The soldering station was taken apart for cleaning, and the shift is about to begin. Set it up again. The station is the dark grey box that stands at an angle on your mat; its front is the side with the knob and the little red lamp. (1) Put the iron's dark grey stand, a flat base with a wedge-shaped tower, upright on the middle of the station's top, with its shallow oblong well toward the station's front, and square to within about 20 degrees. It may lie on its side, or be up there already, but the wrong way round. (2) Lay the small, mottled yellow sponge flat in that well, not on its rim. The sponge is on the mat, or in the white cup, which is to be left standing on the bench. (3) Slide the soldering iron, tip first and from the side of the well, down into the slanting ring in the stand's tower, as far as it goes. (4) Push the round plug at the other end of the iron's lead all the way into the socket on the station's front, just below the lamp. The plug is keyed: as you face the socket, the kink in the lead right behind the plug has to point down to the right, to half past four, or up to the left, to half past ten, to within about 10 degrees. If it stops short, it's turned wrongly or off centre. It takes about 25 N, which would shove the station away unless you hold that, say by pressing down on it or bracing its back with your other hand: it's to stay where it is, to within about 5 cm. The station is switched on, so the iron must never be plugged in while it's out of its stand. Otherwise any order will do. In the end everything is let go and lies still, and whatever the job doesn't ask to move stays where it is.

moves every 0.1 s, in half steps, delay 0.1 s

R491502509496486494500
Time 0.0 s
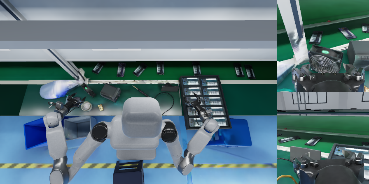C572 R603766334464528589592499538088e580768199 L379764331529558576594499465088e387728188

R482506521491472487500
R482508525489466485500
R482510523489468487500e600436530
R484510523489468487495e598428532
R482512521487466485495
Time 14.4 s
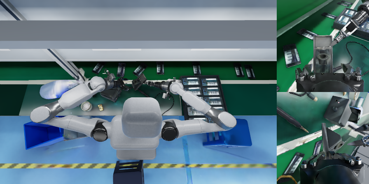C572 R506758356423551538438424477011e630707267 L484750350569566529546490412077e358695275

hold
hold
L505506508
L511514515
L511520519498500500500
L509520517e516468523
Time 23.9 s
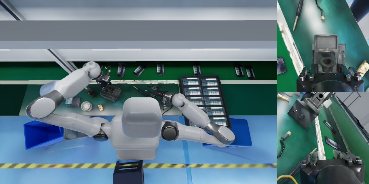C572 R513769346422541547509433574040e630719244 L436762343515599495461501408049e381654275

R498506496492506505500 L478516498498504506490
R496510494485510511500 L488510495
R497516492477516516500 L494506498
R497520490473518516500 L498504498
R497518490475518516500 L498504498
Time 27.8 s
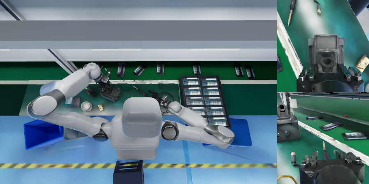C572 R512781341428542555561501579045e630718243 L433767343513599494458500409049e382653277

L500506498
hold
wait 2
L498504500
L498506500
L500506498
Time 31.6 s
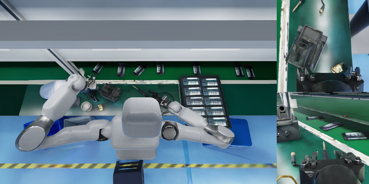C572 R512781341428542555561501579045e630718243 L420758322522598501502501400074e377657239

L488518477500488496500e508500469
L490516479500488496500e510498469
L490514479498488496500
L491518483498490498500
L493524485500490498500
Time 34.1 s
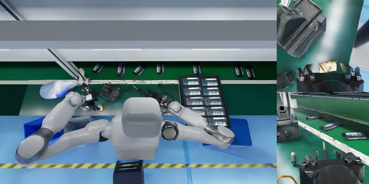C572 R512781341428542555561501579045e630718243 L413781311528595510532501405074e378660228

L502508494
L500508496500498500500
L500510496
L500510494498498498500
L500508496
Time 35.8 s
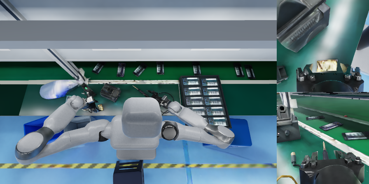C572 R512781341428542555561501579045e630718243 L412790310528595513541501409074e375662230

L500514494500496500500
L500512496
L500510496
L500510498498498500500
L500510498
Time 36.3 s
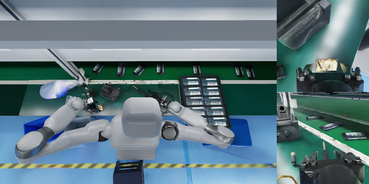C572 R512781341428542555561501579045e630718243 L412793309528595514543501410074e374663231

L500510500
L500510500
L498510500
L498510498
L500510498
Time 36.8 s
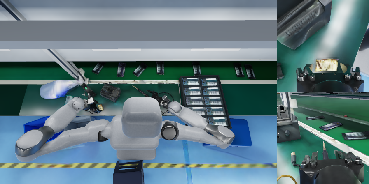C572 R512781341428542555561501579045e630718243 L412795309527595514543500410074e372664233

L500510500
L500510500
L498508500
L500504498500498500495
L500500498500498500495
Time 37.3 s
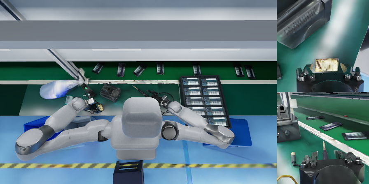C572 R512781341428542555561501579045e630718243 L412797309528595514543500410073e371665234

L500500498500500500494
L500498500500500500494
L500498500500500500494
L500498502500500500494
L500500502500500500494
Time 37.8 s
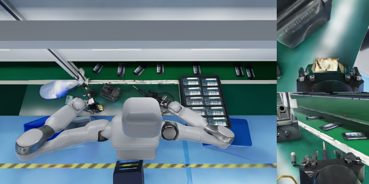C572 R512781341428542555561501579045e630718243 L412797309528595514544500410064e371665234

L500500502500500500494
L500500500500500500494
L500500500500500500494
L500500500500500500494
L500500500500500500494
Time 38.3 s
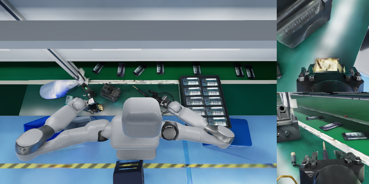C572 R512781341428542555561501579045e630718243 L412797309528595514544500410056e371665234

L500500500500500500494
L500500500500500500494
L500500500500500500494
L500500500500500500494
L500500500500500500494
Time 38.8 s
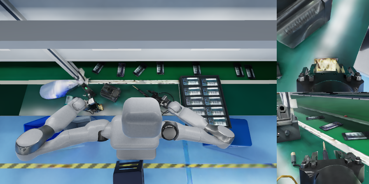C572 R512781341428542555561501579045e630718243 L412797309528595514544500410047e371665234

L500500500500500500494
L500500500500500500494
L500500500500500500494
L500500500500500500494
L500500500500500500494
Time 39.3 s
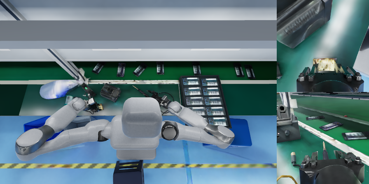C572 R512781341428542555561501579045e630718243 L412797309528595514544500410040e371665234

L500500500500500500494
L500500500500500500494
L500500500500500500494
L500500500500500500494
L500500500500500500495
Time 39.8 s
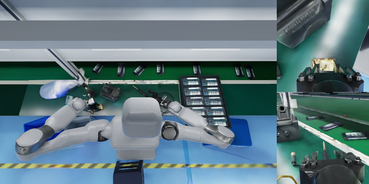C572 R512781341428542555561501579045e630718243 L412797309528595513544500410035e371665234

L498500500500500500507
hold
hold
hold
hold
L498496500500500500514
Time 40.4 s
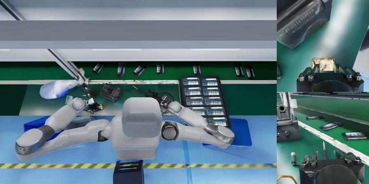C572 R512781341428542555561501579045e630718243 L412797309528595514544500410034e372665234

L500492500
L498494504500500500523
L497496508502502500516
L497498510502500500510
L499498510
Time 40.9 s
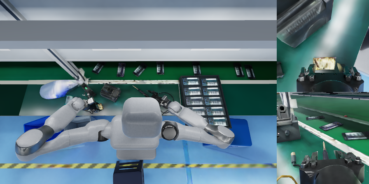C572 R512781341428542555561501579045e630718243 L411796310527595514544501410059e372665233

L499498510
L502498506500502500517
L504500500498502500517
L504500498498500498512
hold
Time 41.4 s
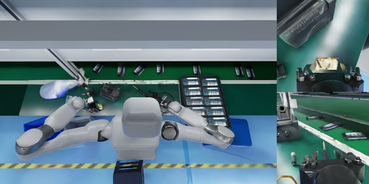C572 R512781341428542555561501579045e630718243 L411796311527595514543501410074e371666234

hold
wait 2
L502504500
L500508500
L498512500
L498512500
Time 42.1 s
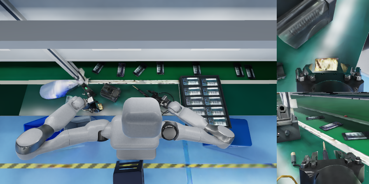C572 R512781341428542555561501579045e630718243 L411797311528595514543500410076e370666235

L500510500
L500506500500500502495
L498504498500500502495
L500500498500502500494
L500500500500500500494
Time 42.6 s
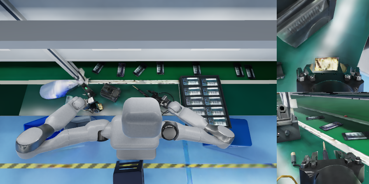C572 R512781341428542555561501579045e630718243 L411798311528595513543500410072e370667235

L498500500500500500494
L498500500500500500494
L498500500500500500494
L498500500500500500494
L500500500500500500494
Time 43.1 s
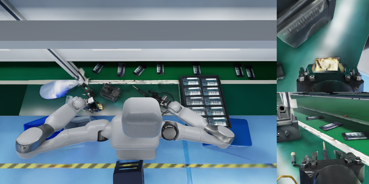C572 R512781341428542555561501579045e630718243 L411798311528595514543500410062e370667235

L500500500500500500494
L500500500500500500494
L500500500500500500494
L500500500500500500494
L500500500500500500495
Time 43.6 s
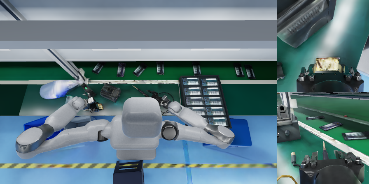C572 R512781341428542555561501579045e630718243 L411798311528595514543500410057e370667235

L500500500500500500495
L500500500500500500507
hold
hold
hold
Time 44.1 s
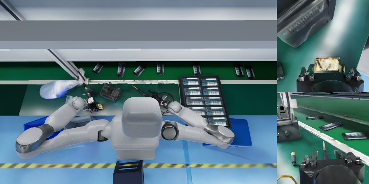C572 R512781341428542555561501579045e630718243 L411798311528595514543500410057e370666235

L508458499500508500500
L516414495500516500500
L529398508504524500500
L541404513504530500500
L555424518504534500500
L562442523504536502500e490502525
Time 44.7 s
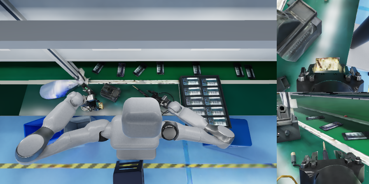C572 R512781341428542555561501579045e630718243 L418779310530595507526499403057e376661230

L553466516502526500500e488502531
L535480513502518500500
L527486508500514500500
L527486508502514500500
L527486508502514500500
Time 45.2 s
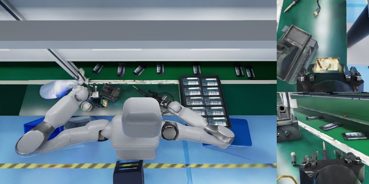C572 R512781341428542555561501579045e630718243 L428772313530595502506500400057e373662236

L522490506500510500500
L521490508500510498500
L523488510500514498500
L527486512502514500500
L527488512502514500500
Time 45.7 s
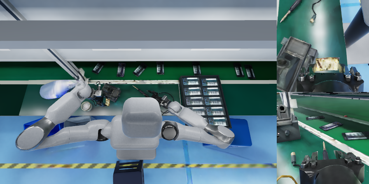C572 R512781341428542555561501579045e630718243 L434769315531595498496500400057e371663242

L527488510500514500500
L519492508500510498500
L517494513500510498500
L519496519500512500500
L522494524500514500500
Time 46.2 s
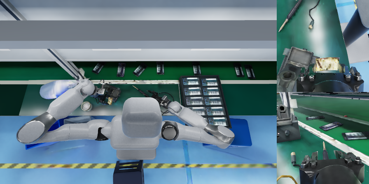C572 R512781341428542555561501579045e630718243 L439767317530595495485500401057e370663249

L522494522500514500500
L520496522500514500500
L515498515502510500500
L511500519502508500500
L510504523500508500500
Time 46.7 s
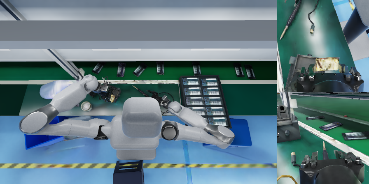C572 R512781341428542555561501579045e630718243 L444766322530595492475500403057e372660260

L508504527500508500500
L508504525500508500500e503502534
L506504525500508500500e504502530
L508502521500506498500
L505502516502504500500
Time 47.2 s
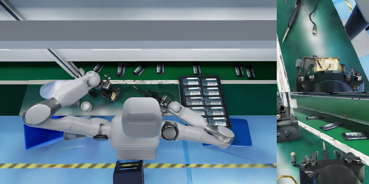C572 R512781341428542555561501579045e630718243 L445768327529595490468500405057e374659268

L505502514502504500500
L505502514500506500500
L505502516
L503502514500504500500
L505502512
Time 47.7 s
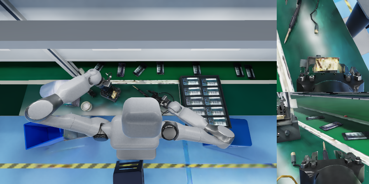C572 R512781341428542555561501579045e630718243 L446769331528595489464499407057e376658273

L503502510502504500500
L503500510
L505500510
L505500512500502498500
L505500510500504498500
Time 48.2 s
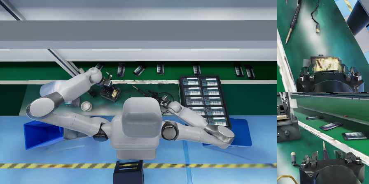C572 R512781341428542555561501579045e630718243 L447769333528595488462500407057e377658276

L503502510
L503502510500504500500
L503502512
L503500512
L503500508502502500500
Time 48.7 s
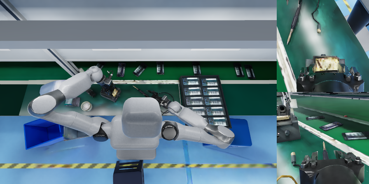C572 R512781341428542555561501579045e630718243 L447770335528595487460500408057e378657279

L504498504
L504498502
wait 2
L502502500
L502508500500502498500
L502510500
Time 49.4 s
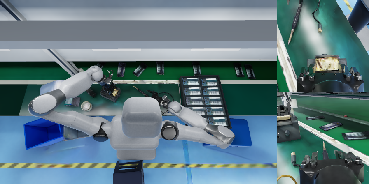C572 R512781341428542555561501579045e630718243 L447770336528595488459501409057e379657280

L502510500
L502508502
L500508500
L500504500
hold
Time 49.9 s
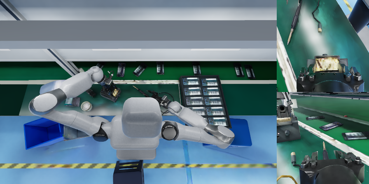C572 R512781341428542555561501579045e630718243 L448772336529595488459501409057e379658281

hold
hold
L500502500498502500514
L500502500498502500511
L500500502500500500507
hold
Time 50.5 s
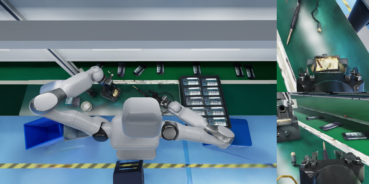C572 R512781341428542555561501579045e630718243 L448773336528595487458500409067e379658282

hold
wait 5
L500488498
L498476498
L498470498500498502500
L498470500
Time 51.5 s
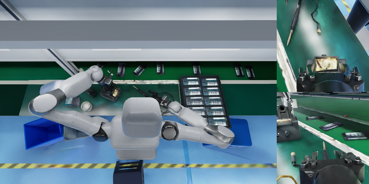C572 R512781341428542555561501579045e630718243 L448770336528595487458500409067e379658280

L500474500
L495484490502496500485
L490490479502494500485
L486494471500494500490
L486494471
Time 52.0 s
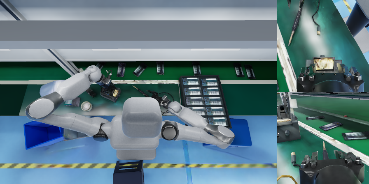C572 R512781341428542555561501579045e630718243 L446764333529595489462501408053e376658273

L488496471498496500500
L488496471498494500500
L488496471500494500500e479518464
R500506502 L482496477500494502482
R498512504 L479496480500494500482
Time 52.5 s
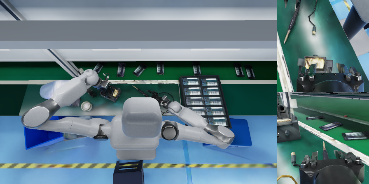C572 R511782341428542555561501580045e630718245 L443763326529595490466500406048e372661264

R498516506 L475496482500494500487
R498516506 L475496480500494500500
R498514504 L475496482500494500500
R498516504 L477496482498494500500
R498516504 L479496482498494500500e503496466
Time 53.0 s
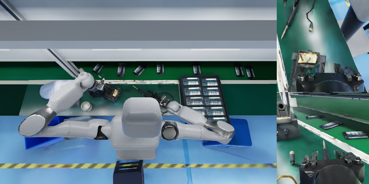C572 R510785342428542555561500580045e631715252 L437761322530595491471500404036e369665255

R500516504 L477498492500496500486e508488473
R500514504500498500500 L472500502500496502486
R498516504 L467500506500494502490
R500518506 L467498506
R500516504 L469498506500496500500e509488487
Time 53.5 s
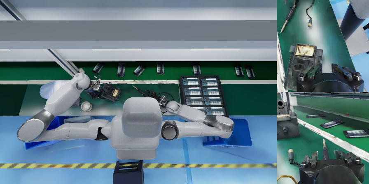C572 R509788343427542554560500580045e631712259 L431761322529595492473500404022e369664250

R500516504 L471498508500494500500e515480489
R498516504 L469498508500494500500
R500512504 L480500504
R500510502498500500496 L479500506498496500489e514482501
R500512504 L477498510498496500489e518476505
